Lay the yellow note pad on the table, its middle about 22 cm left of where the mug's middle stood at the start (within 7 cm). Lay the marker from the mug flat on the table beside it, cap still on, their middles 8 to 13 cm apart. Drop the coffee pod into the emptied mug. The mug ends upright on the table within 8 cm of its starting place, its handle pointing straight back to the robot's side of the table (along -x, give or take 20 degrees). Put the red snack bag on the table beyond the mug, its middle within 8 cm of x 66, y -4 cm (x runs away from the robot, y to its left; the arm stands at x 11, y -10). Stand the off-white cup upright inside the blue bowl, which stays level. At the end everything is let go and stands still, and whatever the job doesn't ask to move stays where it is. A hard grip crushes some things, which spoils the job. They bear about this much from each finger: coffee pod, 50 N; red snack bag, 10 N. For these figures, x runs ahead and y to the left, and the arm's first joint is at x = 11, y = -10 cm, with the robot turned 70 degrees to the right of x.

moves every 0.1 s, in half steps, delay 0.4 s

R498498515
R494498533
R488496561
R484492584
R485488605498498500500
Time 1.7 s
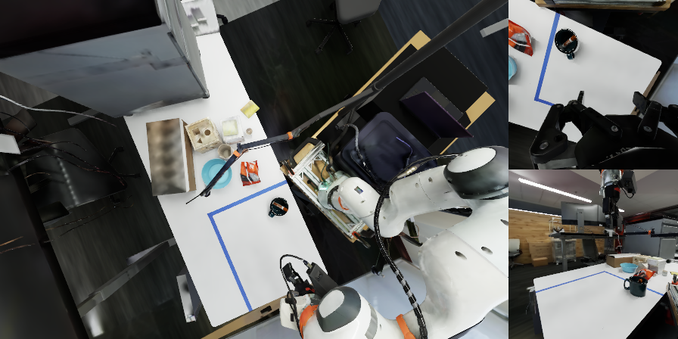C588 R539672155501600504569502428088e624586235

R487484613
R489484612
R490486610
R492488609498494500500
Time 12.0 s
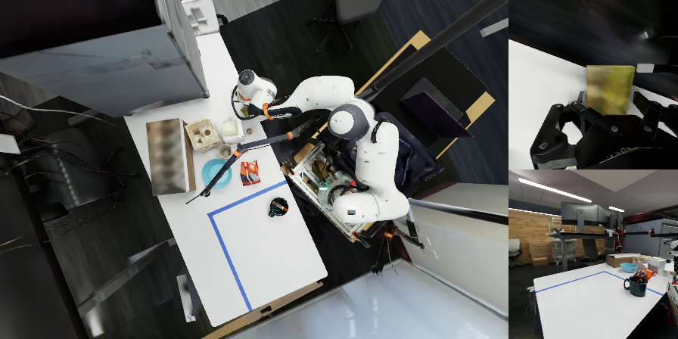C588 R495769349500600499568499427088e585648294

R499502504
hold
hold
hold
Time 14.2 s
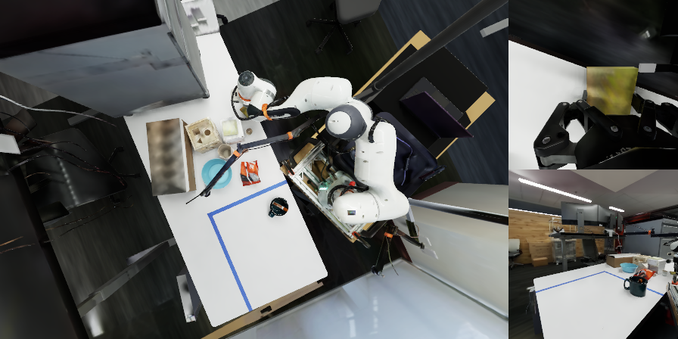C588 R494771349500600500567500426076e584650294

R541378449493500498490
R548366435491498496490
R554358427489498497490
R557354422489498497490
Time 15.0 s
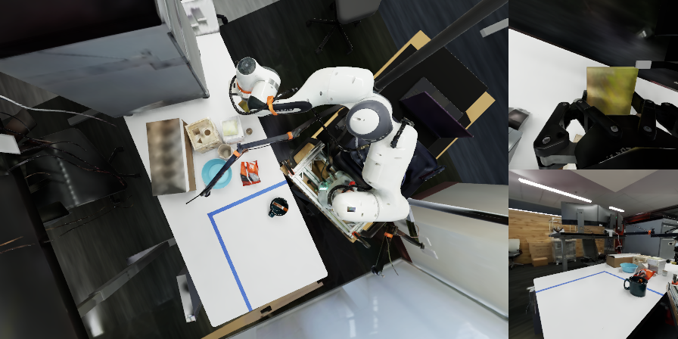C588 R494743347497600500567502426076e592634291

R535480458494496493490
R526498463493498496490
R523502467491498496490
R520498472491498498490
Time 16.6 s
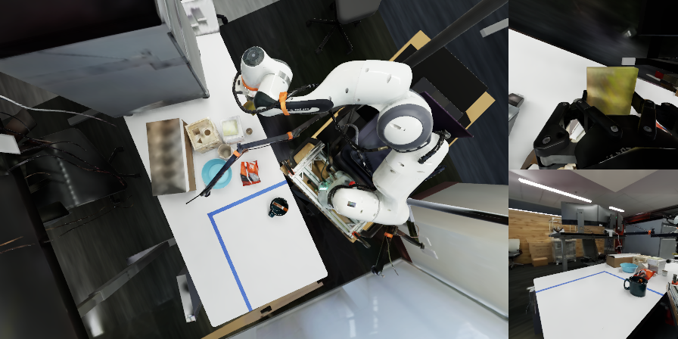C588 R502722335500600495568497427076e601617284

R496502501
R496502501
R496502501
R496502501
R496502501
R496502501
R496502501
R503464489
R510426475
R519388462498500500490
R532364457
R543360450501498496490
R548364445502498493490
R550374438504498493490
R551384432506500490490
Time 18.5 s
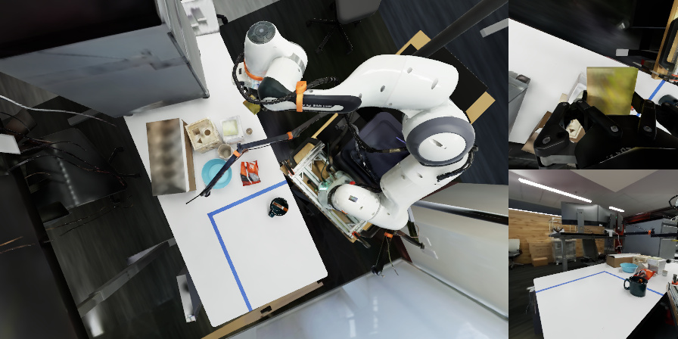C588 R504690325496599490568496427076e610605273

R544442404514508482490
R539460410514510482490
R535476417513512484490
R533490418513512484490
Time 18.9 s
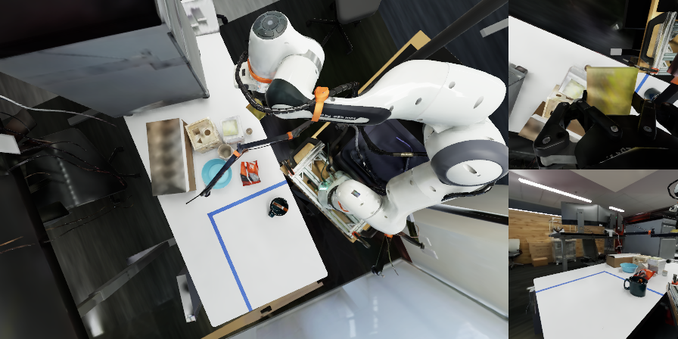C588 R508671312498600492570496428076e616597263

R532498414513512484490
R530504412515512486490
R527512411517512485490
R527518411517512485490
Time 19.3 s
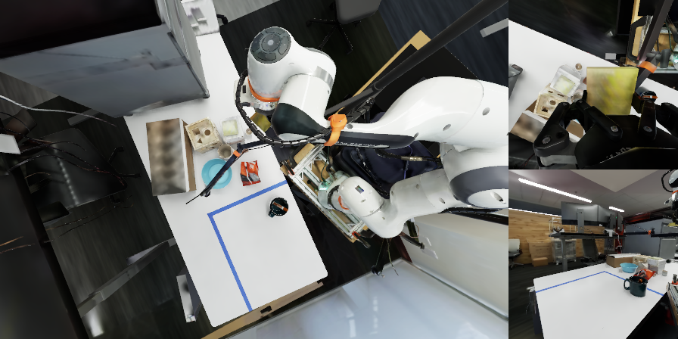C588 R512661298504600497569496428076e620592254

R528522415519512487490
R529530417519512487490
R529534419521512486490
R528538423522512488490
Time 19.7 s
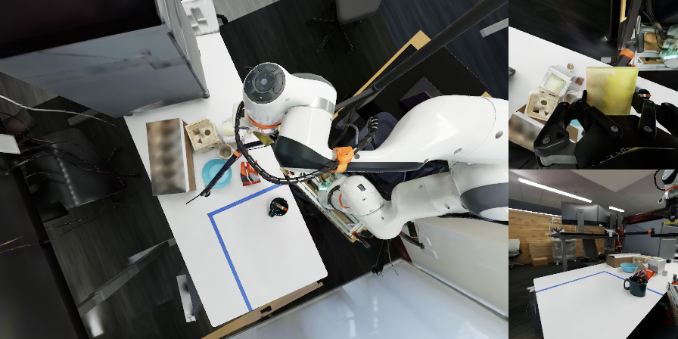C588 R514658284510599502567495426076e622590249

R529542425522512488490
R529546427524512488490
R528548429524512488490
R528552429522512490490
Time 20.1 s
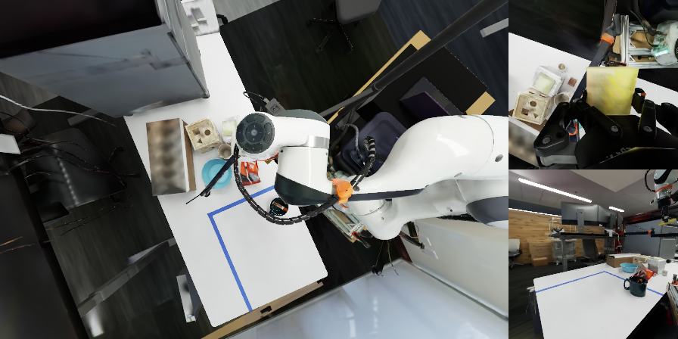C588 R515660269516598508565496424076e622589246

R525554428520510491490
R523556428518510491490
R522558424516510492490
R522562422515512494490
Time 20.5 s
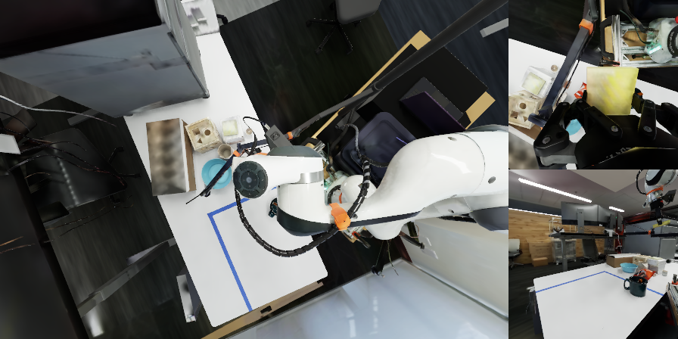C588 R517665256521597515563498423076e622588244

R520562423513512495490
R520566423512510497490
R518570425510510500490
R519572427511510501490
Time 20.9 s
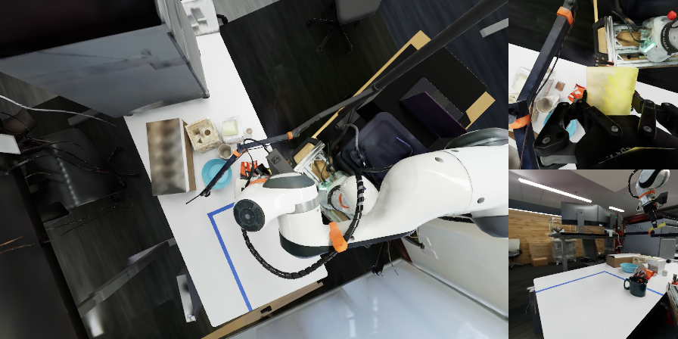C588 R520670244526594521562501422076e620587241

R521574429509510502490
R523576428507508502490
R526576430507508502490
R526578430505508503490
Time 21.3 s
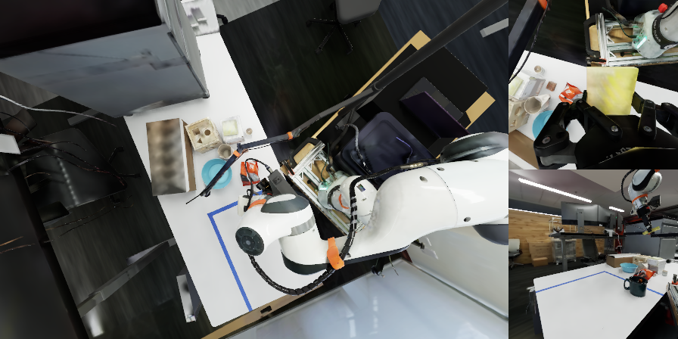C588 R523677231528593524561502421076e617586239

R526578432505508503490
R529580433503508505490
R531582433503508505490
R532582436501508506490
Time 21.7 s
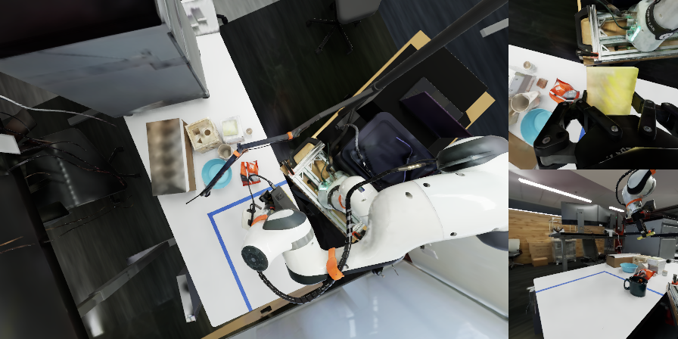C588 R525685220528593525561503421076e615585237

R533584436501508506490
R534586438500508506490
R534586440500508506490
R535586442498508507490
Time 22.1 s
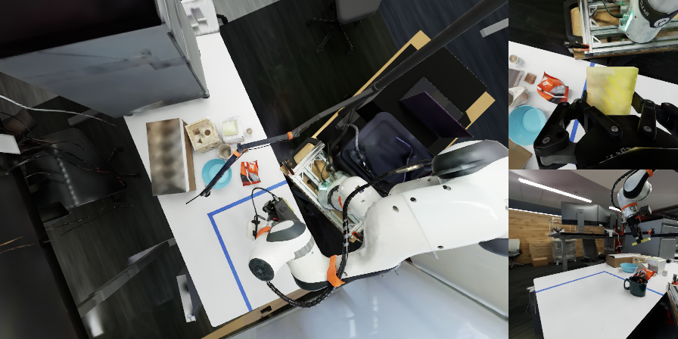C588 R528694209527593525560504420076e612584235

R537588443498506509490
R538588445498506509490
R540588447496506509490
R542590446496506509490
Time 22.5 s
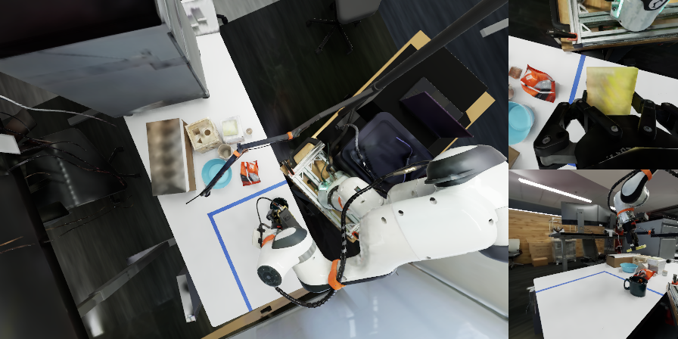C588 R532704198524595522560503420076e610584233

R543588448494506508490
R543590448494506508490
R543590448494506508490
R544590452496506509490
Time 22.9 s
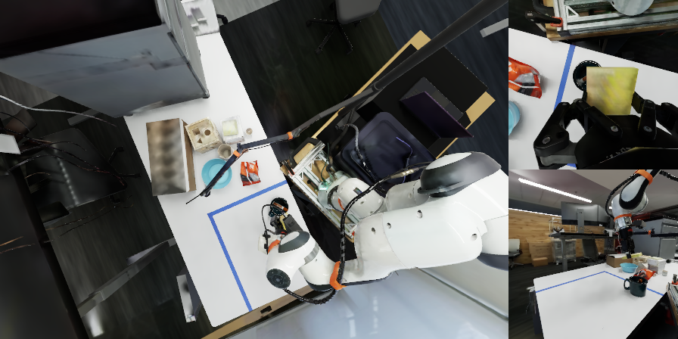C588 R535714188520596519560503420076e606583229

R544590452496506509490
R546590451496506509490
R544590454496506507490
R544590454496506507490
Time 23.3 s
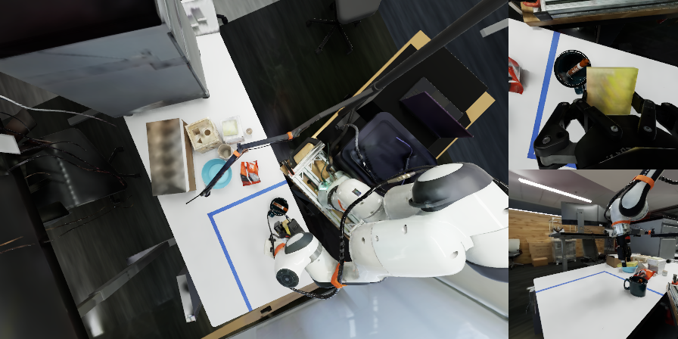C588 R539724179515598513561502421076e602583224

R544592454496506507490
R543590456496506507490
R543592458496506507490
R542592461496504509490
